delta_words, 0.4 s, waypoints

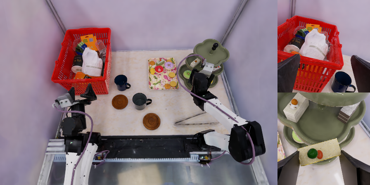R 339 764 526, 42 27 87, 90 -2 -43, 64. L -298 608 375, -15 -31 94, 97 -25 8, 86. Camera 954, -3 87 49, 100 4 0

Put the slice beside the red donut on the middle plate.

R right 7 up 7 near 3 tipaway 1 cw 2 close 6 L right 0
